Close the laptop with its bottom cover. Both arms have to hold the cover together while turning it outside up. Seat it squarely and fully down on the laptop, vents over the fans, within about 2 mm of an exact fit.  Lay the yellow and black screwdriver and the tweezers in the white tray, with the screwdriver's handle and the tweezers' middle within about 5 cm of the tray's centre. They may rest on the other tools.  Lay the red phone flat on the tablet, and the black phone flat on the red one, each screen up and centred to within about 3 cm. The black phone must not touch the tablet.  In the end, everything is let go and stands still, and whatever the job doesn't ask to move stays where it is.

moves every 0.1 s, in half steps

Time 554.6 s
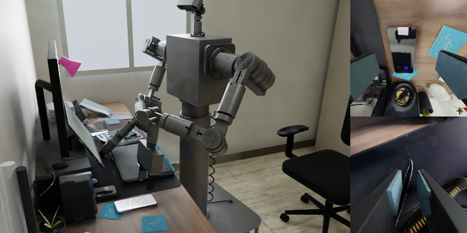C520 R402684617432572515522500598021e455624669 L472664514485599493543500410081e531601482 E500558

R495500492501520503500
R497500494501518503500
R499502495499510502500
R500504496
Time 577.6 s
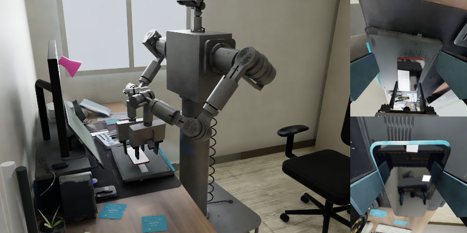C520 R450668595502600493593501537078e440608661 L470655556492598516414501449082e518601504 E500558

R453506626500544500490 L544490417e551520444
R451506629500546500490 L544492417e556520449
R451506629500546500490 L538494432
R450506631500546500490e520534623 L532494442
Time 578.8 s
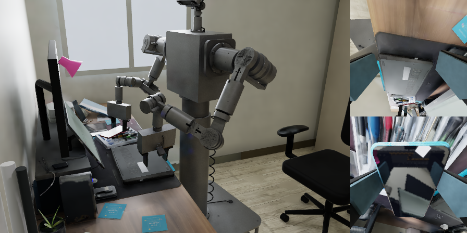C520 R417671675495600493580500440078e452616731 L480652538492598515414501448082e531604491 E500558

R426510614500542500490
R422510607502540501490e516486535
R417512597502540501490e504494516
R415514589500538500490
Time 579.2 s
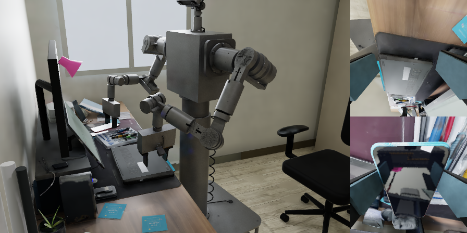C520 R402674695494600495561500420078e454613739 L480652538492598515414501448082e531605492 E500558

R409512588500536500490
R403512585499536502490
R407512579499534502490
R413512576500534500490e455492478
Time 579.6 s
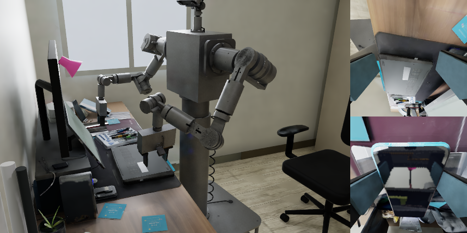C520 R381678715492600497535500406078e446609739 L480652538492598515414501448082e531605492 E500558

R445524546500522500490e470502475
R476536516499508502490
R494532506
R499522502
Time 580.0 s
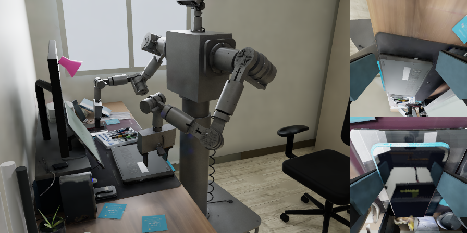C520 R375684719491600497528500404078e443610736 L480652538492598515414501448082e531605492 E500558

R500510500501500498514
R500502500501500498505
hold
hold
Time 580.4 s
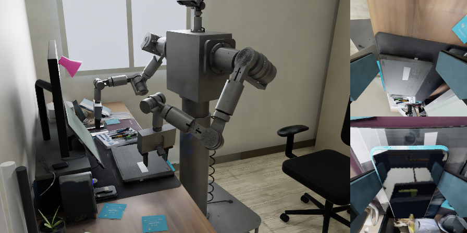C520 R375684719492600498528500404084e442610735 L480652538492598515414501448082e531605492 E500558

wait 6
R500474500
R501452498
R493454473499498502493
R485466447498496503493
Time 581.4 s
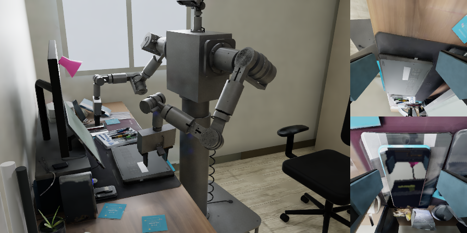C520 R375677716492600497530500405079e441609735 L480652538492598515414501449082e531605492 E500558

R482480424498494503500
R481488414498492503500
R479492409497492505500
R479492409497492505500
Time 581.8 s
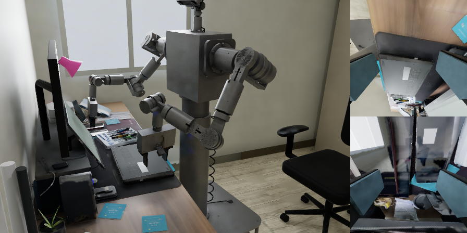C520 R371674698489599495535499406078e436611726 L480652538492598515414501449082e530605492 E500558

R483498418498494503500
R484504428501494503500e485510442
R491522460e497512459
R497536485
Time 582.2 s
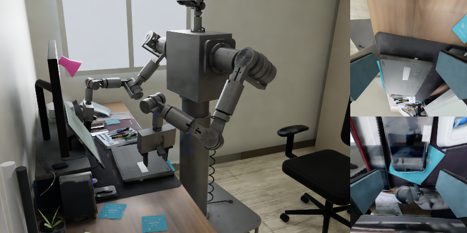C520 R367677686487599495538500407078e434613717 L480652538492598515414501448082e531605492 E500558

R501524498
R501506498
hold
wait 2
R503512502499498502500
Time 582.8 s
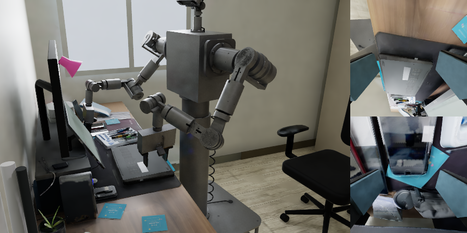C520 R367679686487599494538500407078e434613716 L480652538492598515414501448082e531605492 E500558

R506526501499496502500
R506526501
R504518500501498498500
R502516501
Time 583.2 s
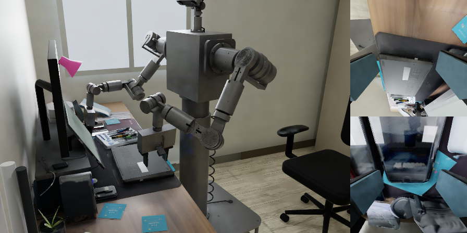C520 R368684686487599494540500408078e435614716 L480652538492598515414501448082e531605492 E500558

R500514500
R500510500
R500508500
R500504500500500500475
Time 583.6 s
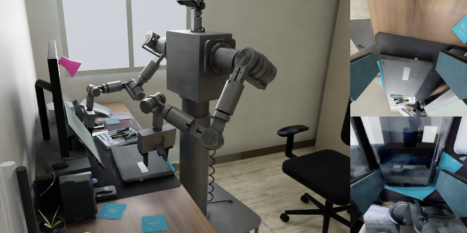C520 R368686686487599494540500408073e436615715 L480652538492598515414501448082e531605492 E500558

R500500500500500500475
R500498500498500499485
R500500500500500500485
R500500500500500500485
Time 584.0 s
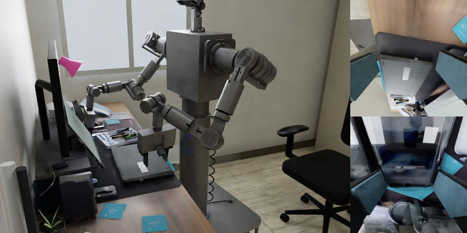C520 R368686686487599494541500409067e436615715 L480652538492598515414501448082e531605492 E500558

hold
hold
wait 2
R500486504
R498472508
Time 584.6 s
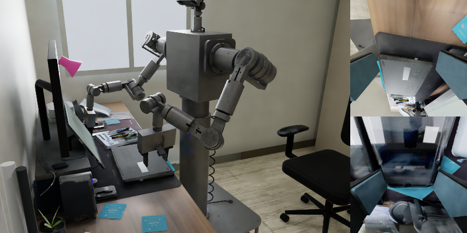C520 R369685687488599494541500409067e435614716 L480652538492598515414501448082e531605492 E500558

R487466525
R477464542500504500490
R463478559501508498490
R453492567501510498490
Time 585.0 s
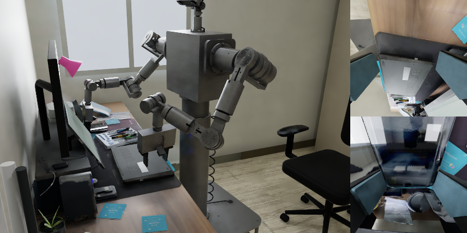C520 R365680694489599495538500407067e432611719 L480652538492598515414501448082e531605492 E500558

R450496573501512498490
R450498573501512498490
R457502561501510498490
R467504548501508498490
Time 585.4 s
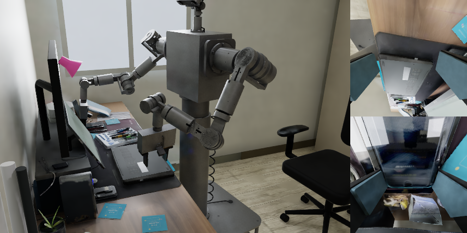C520 R354681710490599497529500404067e424604720 L480652538492598515414501448082e531605492 E500558

R483510525
R494516506
R501512498500500500516
R501502498500500500516
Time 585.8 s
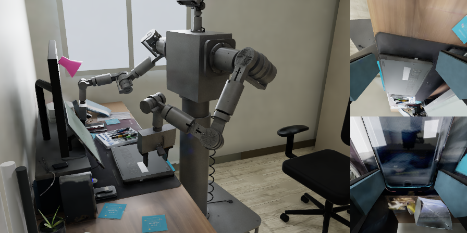C520 R352683712490599497528500404078e422603719 L480652538492598515414501448082e531605492 E500558

R500500500500500500508
hold
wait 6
R515480506
R531462511
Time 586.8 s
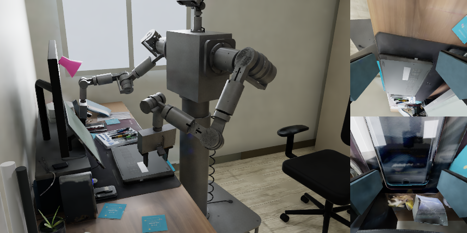C520 R353681712490599497529500404082e423603720 L480652538492598515414501448082e531605492 E500558

R554464523
R574472528
R577464532
R573454530
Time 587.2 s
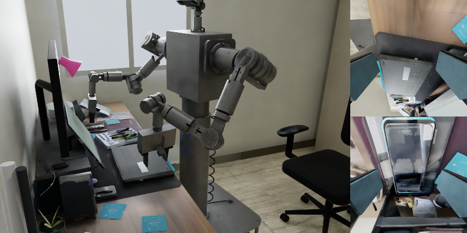C520 R369672717490599497529500404082e437607734 L480652538492598515414501448082e531605492 E500558

R560454524
R551458521
R526476511
R507494504e505506499
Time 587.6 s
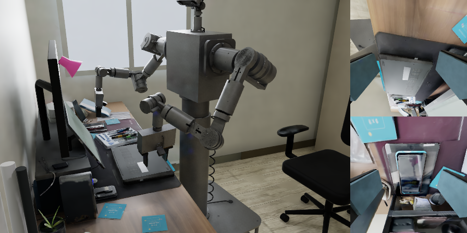C520 R377665721490599497528500404082e443607741 L480652538492598515414501448082e531605492 E500558

R500500500e500506493
hold
hold
hold
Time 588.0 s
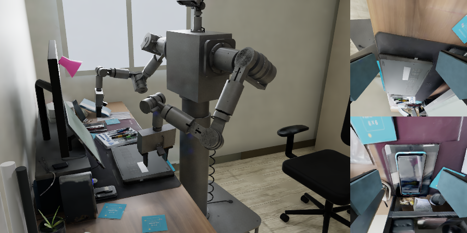C520 R377665721490599497528500404082e444607741 L480652538492598515414501448082e531605492 E500558

hold
hold
hold
hold
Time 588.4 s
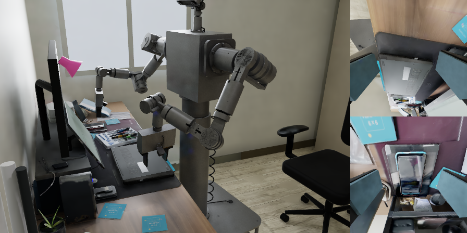C520 R377665721490599497528500404082e444607741 L480652538492598515414501448082e531605492 E500558

hold
hold
hold
hold
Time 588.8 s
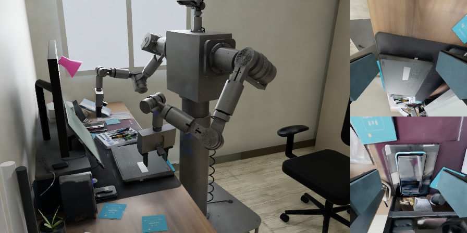C520 R377665721490599497528500404082e444607741 L480652538492598515414501448082e531605492 E500558

hold
hold
hold
hold
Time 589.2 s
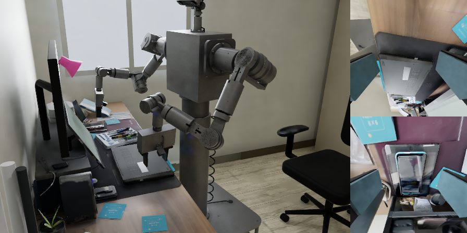C520 R377665721490599497528500404082e444607741 L480652538492598515414501448082e531605492 E500558

done
